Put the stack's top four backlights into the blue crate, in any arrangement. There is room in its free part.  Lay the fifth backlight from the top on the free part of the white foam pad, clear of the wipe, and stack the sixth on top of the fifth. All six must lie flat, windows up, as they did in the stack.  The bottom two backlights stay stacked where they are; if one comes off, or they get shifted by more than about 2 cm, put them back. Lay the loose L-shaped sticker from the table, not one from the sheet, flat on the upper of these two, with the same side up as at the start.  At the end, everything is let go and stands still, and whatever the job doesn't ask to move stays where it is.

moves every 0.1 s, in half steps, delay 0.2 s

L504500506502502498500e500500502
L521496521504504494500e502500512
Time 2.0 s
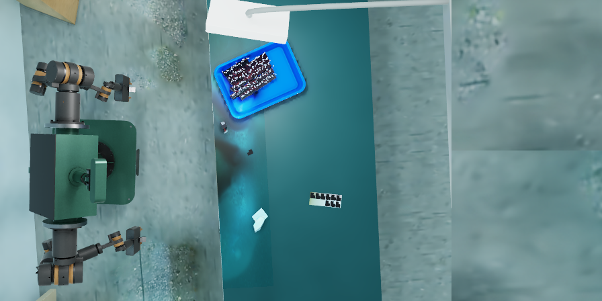C592 R369999109516599499497500400072e291988104 L355999318515599500495501400072e282979325

L537490545508508488500e505498524
L554484568512516484500e507496538
L568476584515522480500e509496548
L587464598519526473500e512492556
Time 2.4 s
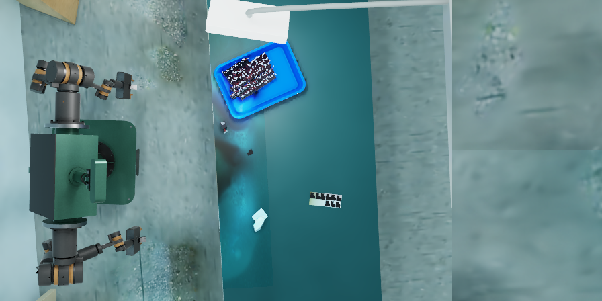C592 R369999108516599499497500400072e291988104 L359999324520598504490506401072e283978328

L603448607521530469500e516490566
L617432609523538467500e522486573
L631414606527544465500e526482581
L641394598531550463500e532478585
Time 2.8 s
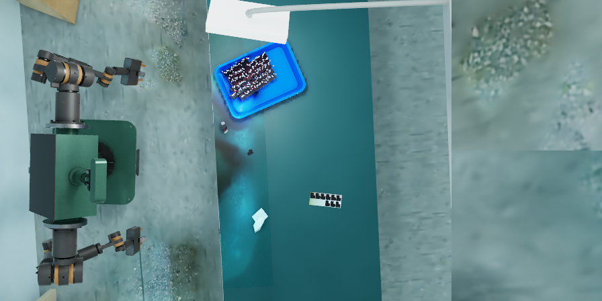C592 R369999108516599499497500400072e291988104 L379999345542590511472524407072e285976341

L646376582533556461500e537472589
L644364560535560463500e543466591
L637354538537566465500e549460591
L628346512537572465500e555454588
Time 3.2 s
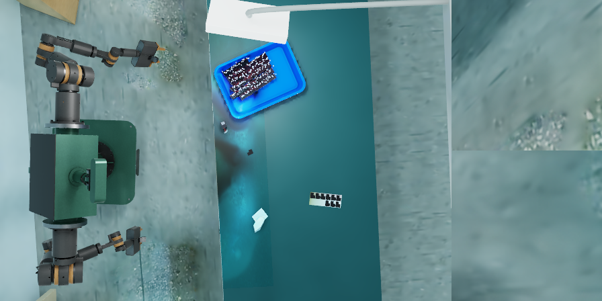C592 R369999108516599499497500400072e291988104 L409999364569572507450554432072e292971359

L618340489541576467500e561450586
L599344467543578469500e566444582
L577356452543580473500e572438578
L554368436545582477500e574434570
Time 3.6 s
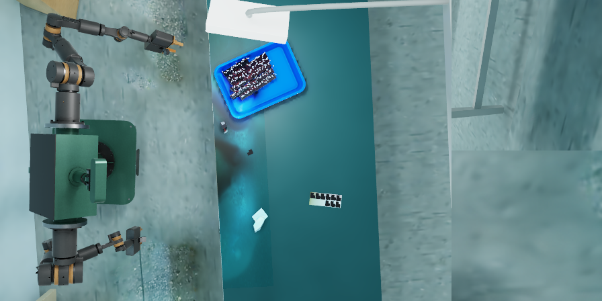C592 R369999108516599499497500400072e291988104 L435999364582553481444581484072e304961377

L536380433549582479500e580428564
L514398430548582483500e580426556
L496414436550582487500e581422548
L483430448550578491500e581422538
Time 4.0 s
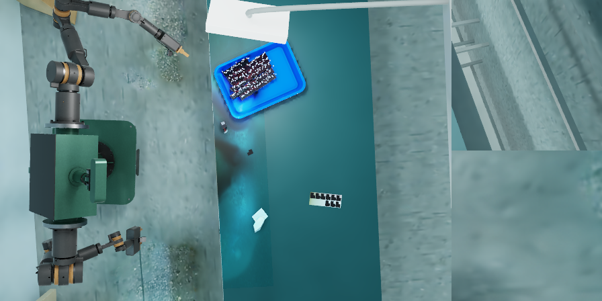C592 R369999108516599499497500400072e291988104 L444999349569552450468584543072e320946392

L477440463550574493500e579422530
L469448477550572497500e577422522
L470452493550566497500e574424514
L470456505548562499500e568426506
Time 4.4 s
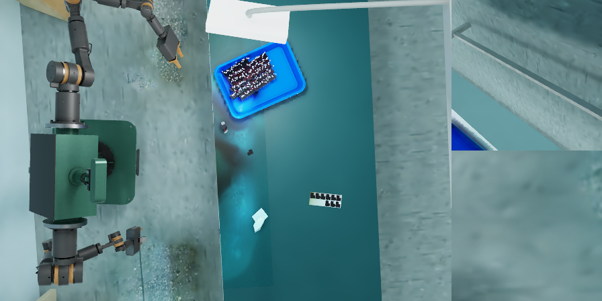C592 R369999108516599499497500400072e291988104 L439989339538571440510561579072e337930399

L474456515548556501500e568430500
L479456523548552503500e564434496
L481460525544546505500e560440492
L485458526540538505500e552444491
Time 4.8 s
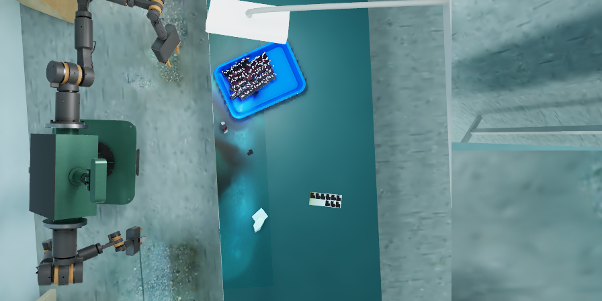C592 R369999108516599499497500400072e291988104 L433980341514590459549530582072e351915401

L495450528536534501500e544448489
L499456526532530501500e538456487
L499462522526524503500e532464487
L498468516520518503500e526472489
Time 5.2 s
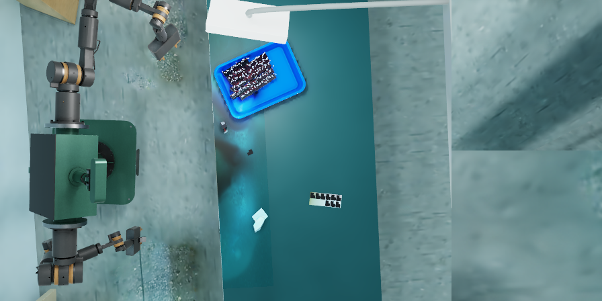C592 R369999108516599499497500400072e291988104 L430972347503599485570509571072e362904399

L498476510514512502500e516480492
L500484506508506500500e508488496
L500492502e504496498
L502496500
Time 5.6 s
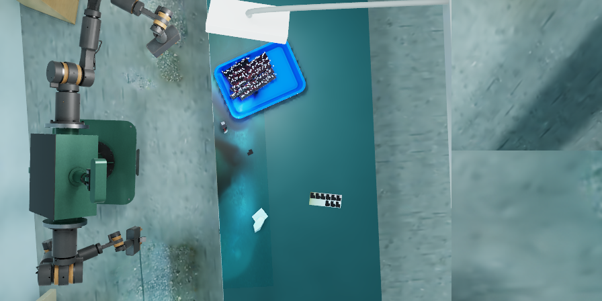C592 R369999108516599499497500400072e291988104 L429967351500600499578501562072e367898397

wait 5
B504498497
B509496494
B513494491
B516492490
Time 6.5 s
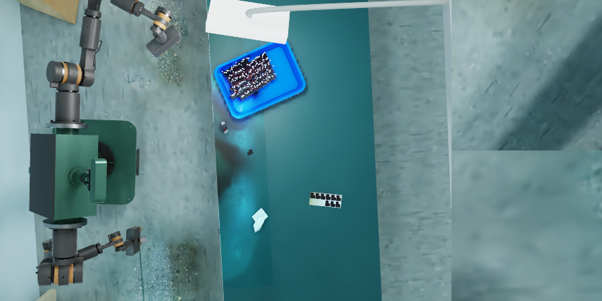C592 R369999108516599499497500400072e291988104 L429966351500600500579500562072e367898396

B517491490
B517491488
B517491488
B517491488
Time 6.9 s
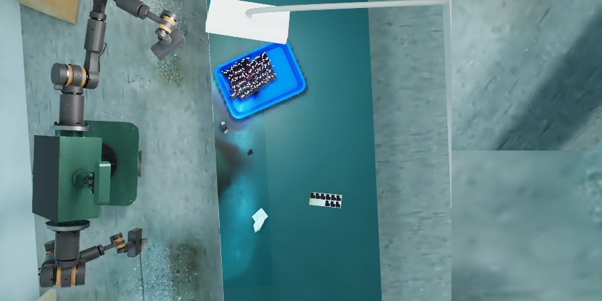C592 R372999106516599499496500400072e293988102 L435966347500600500580500561072e374898394

B517491489
B517492489
B517492488
B517492488
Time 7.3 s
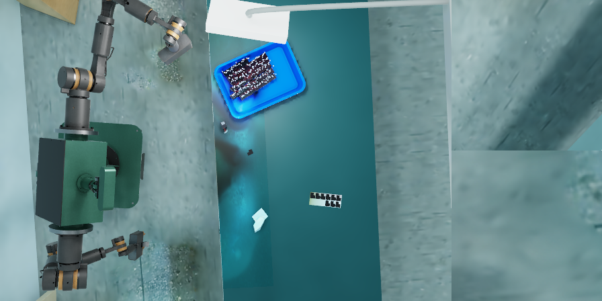C592 R373999101516599499493500400072e295988100 L442966341500600500581500559072e382898389

B517491489
B518491489
B518491489
B518491488
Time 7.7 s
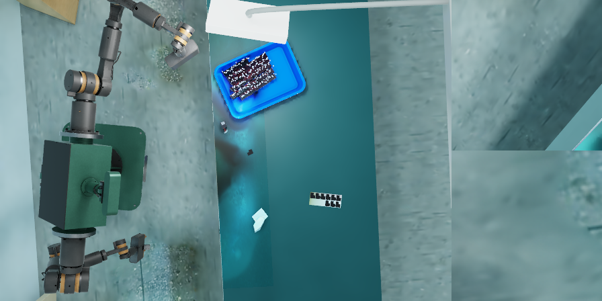C592 R375999098516599499491500400072e297988098 L449966336500600500582500557072e390898385

B517491488
B517492488
B517492488
B517492489
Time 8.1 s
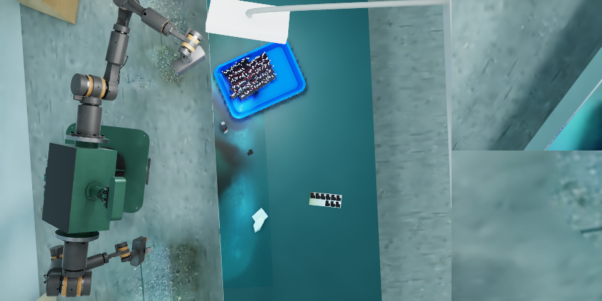C592 R377999093516599498489500401072e299988096 L457966330500600500584500555072e399898381

B517491489
B518491489
B518491488
B518491488
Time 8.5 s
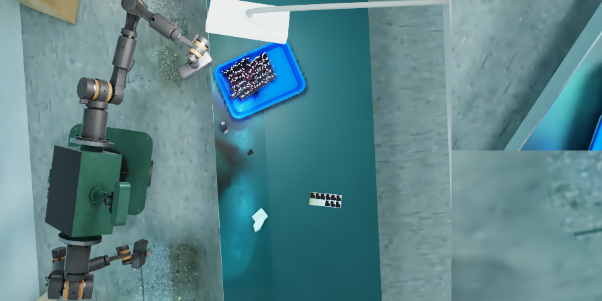C592 R378999089516599498486500401072e300988093 L463966324500600500585500553072e407898376

B517492488
B517492488
B517492489
B517492489
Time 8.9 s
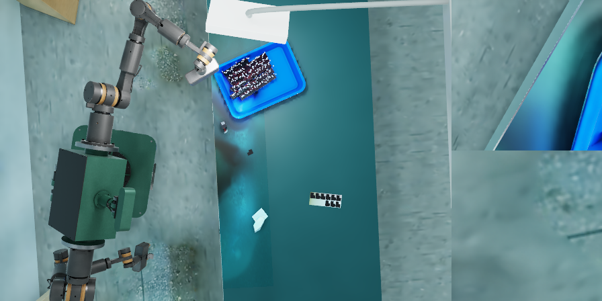C592 R380999085515599497484500401072e302988091 L470966318500600500586500551072e415898371

B517491489
B517491488
B517491488
B518491488
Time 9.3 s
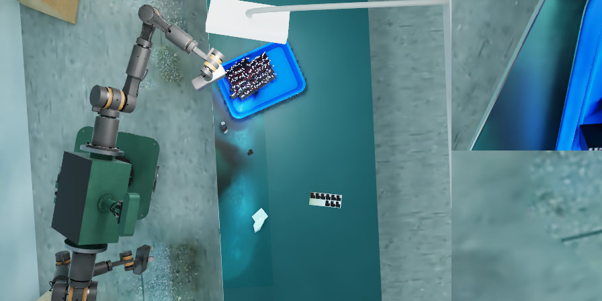C592 R381999081515599497482500402072e303988089 L477966312500600500587500549072e423898366

B518492488
B518492489
B518492489
B517492489
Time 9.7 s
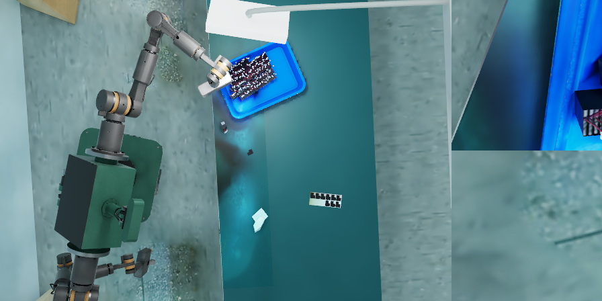C592 R382999077515599497480500402072e305988086 L484966305500600500588500547072e430898361

B517491489
B517491488
B517491488
B517491488
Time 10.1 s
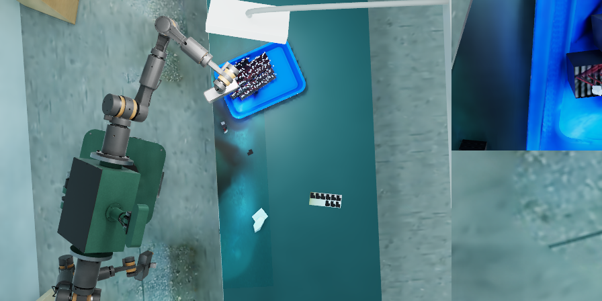C592 R384999073515599496477500403072e306988084 L490966299500600500589500545072e438898356

B517492488
B518492489
B518492489
B518492489
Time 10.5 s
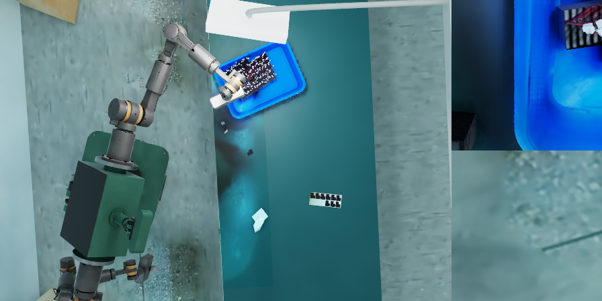C592 R385999068515599496475500403072e307988081 L496966292500600500590500543072e446898350

B518491489
B517491488
B517491488
B517492488
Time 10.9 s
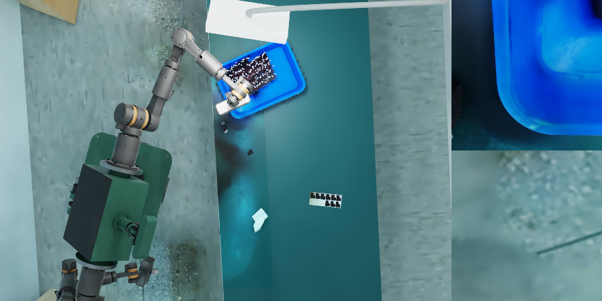C592 R386999064515599496473500404072e309988079 L502966285500600500591500541072e453898344

B517492488
B517492489
B513494492
B509496495
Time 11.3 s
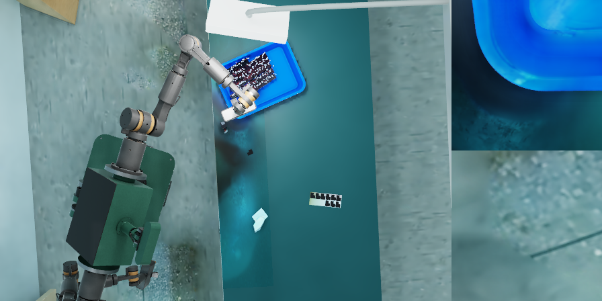C592 R386999060515599495471500404072e310988077 L508966278500600500592500539072e460898339

B505498497
hold
hold
hold
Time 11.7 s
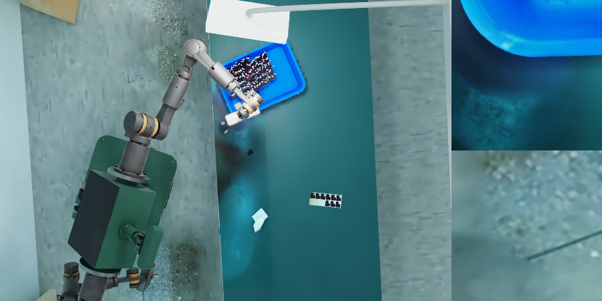C592 R387999058515599495469500405072e311988075 L511966274500600500593500538072e464898335

hold
L481502493500500500491
L462504487500500500491
L438510478500500500471
L419516471500500500474
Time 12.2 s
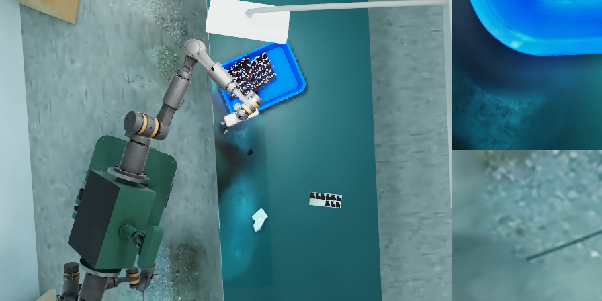C592 R387999058515599495469500405072e311988075 L509966273500600500593500537067e464898335

L426524473500500500477
L441532479500500500487
L467536489500500500494
L486538496
